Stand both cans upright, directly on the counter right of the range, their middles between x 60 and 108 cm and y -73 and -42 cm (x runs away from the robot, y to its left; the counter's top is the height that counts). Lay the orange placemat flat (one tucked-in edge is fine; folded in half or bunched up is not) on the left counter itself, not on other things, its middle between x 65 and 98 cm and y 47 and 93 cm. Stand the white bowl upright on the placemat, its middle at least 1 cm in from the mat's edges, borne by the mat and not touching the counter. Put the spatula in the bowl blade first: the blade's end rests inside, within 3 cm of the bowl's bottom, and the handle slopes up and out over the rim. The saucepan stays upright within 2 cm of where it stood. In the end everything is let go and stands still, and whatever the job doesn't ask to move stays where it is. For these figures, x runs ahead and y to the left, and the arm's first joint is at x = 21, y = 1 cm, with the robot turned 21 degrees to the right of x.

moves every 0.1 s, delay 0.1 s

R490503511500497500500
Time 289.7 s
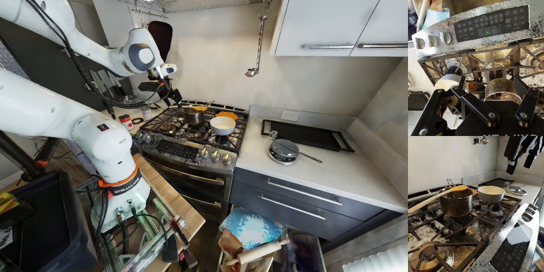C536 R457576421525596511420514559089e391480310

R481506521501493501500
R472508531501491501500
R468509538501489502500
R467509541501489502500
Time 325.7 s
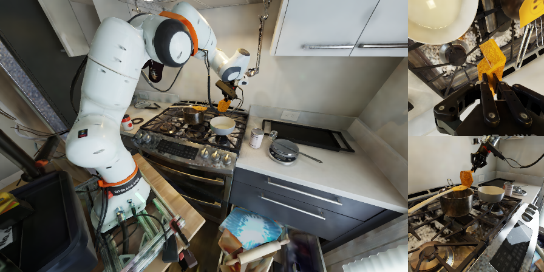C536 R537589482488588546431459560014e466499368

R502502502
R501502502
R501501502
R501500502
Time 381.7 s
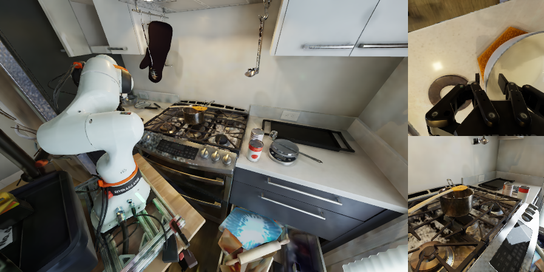C536 R318630505491599507424489564041e388532405

R500503499
R501502498
R502500498
R502499498
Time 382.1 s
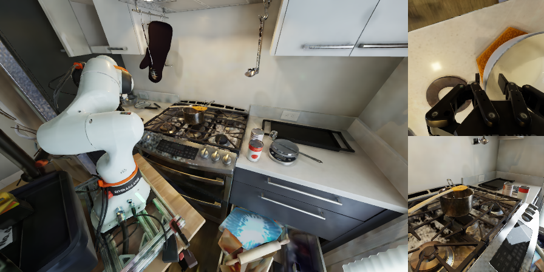C536 R317631505491599508424488564041e388532405

R502499498
R502498499
R502498499
R502497499
R501497499
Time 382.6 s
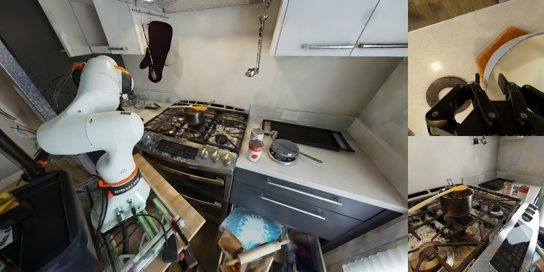C536 R317632505491599508424488563041e388532405

R501498499
R501498499
R501499499
hold
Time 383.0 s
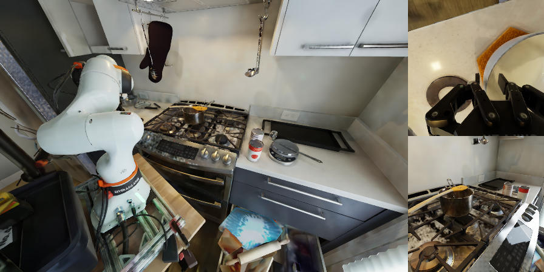C536 R317631505491599508423488563041e388532405

hold
hold
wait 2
R503477497
R506454495499501500500
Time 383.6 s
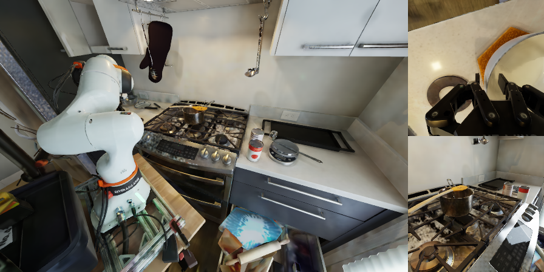C536 R318631505491599508423488563041e388530405

R519457492499504499500
R531468487498508499500
R540486483497511498500
R545500481497514498500
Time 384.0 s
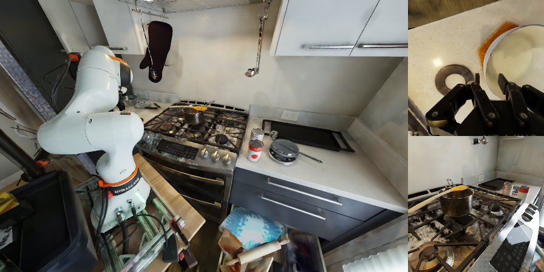C536 R323620506492599510424488564041e391523403

R545503482498515499500
R543501482500515499500
R542496483500515500500
R541492482500515500500
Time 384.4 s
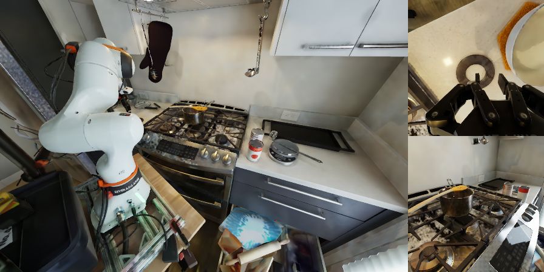C536 R338621503496600509432491573041e397514400

R541489483500515500500
R540488483500514500500
R539488484501514500500
R538488484501514500500
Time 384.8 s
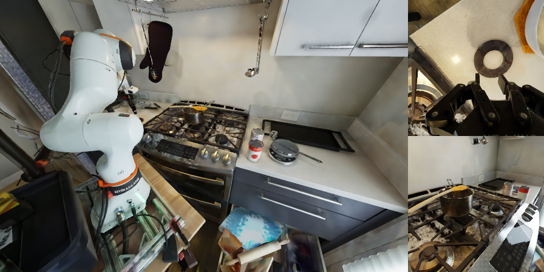C536 R352619500500600509441493580041e402506396

R537488485501514500500
R537487485501514500500
R536487486501514500500
R536487487501514500500
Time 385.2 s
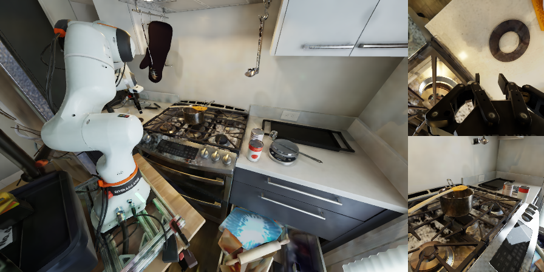C536 R367616496503600509451494587041e407499391

R535487488501514500500
R535487489501514500500
R534487489501514501500
R534487490501514501500
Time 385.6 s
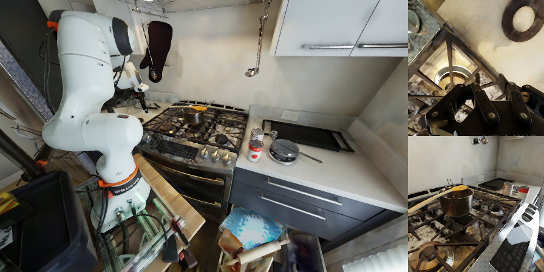C536 R381613492507600507461496592041e410494387

R533486491501514501500
R533486491501514500500
R533486492501513500500
R533487492501513500500
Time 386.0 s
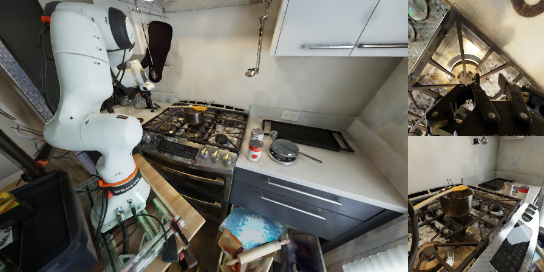C536 R395610489509599506473496596041e413490382

R533487492501513500500
R534486492500514500500
R534486493500514500500
R534485494500514500500
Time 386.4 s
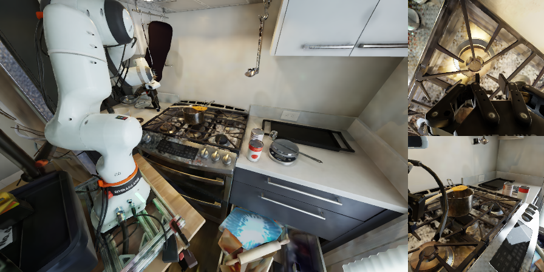C536 R409607486511599506484496599041e416487378

R534484494499514500500
R534484495499514500500
R534482498499515500500
R534482500499515500500
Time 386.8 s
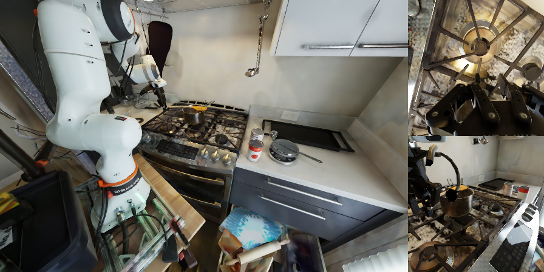C536 R423604484513599504496497600041e419485375

R534480505498515499500
R533478509498515499500
R520482513499511500500
R517479523499512500500
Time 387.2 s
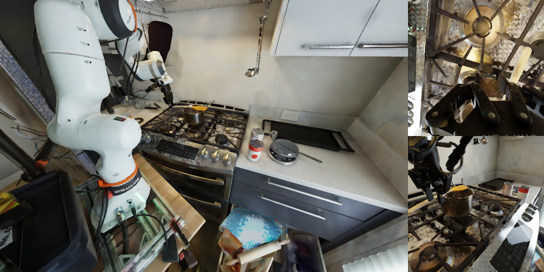C536 R437599482515599500509498600041e421484374

R517477530499513500500
R519472541498515500500
R521472549498515500500
R512482543498511501500
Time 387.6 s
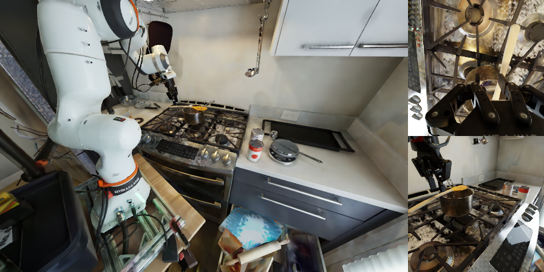C536 R445591486517599498520499598041e422485375

R503494535499508501500
R495502525499505501500
R492505519499504501500
R491503516499503501500
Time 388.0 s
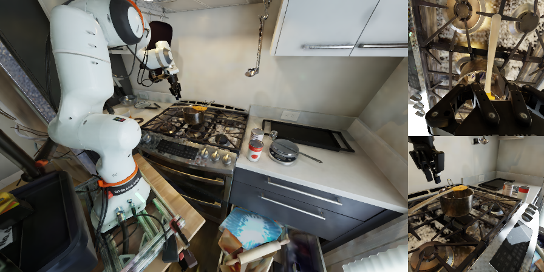C536 R449588492517598496526499597041e423488380

R491501515
R492498516
R494495515
R497493512
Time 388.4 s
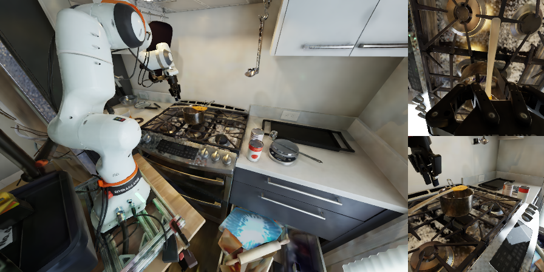C536 R447590493516598494528502596041e423490383

R500493507
R501495503
R501497500
hold
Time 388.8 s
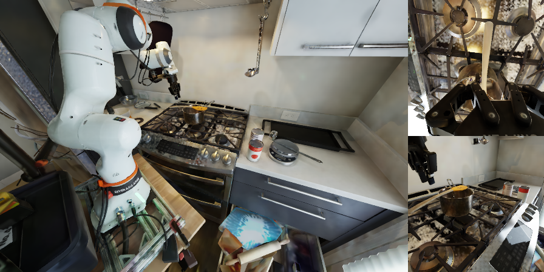C536 R446588496516599495528500596041e423491384

R501501498
R501501497
R501501497
R500501497
R500501498
R500501498
R500501498
R500500498
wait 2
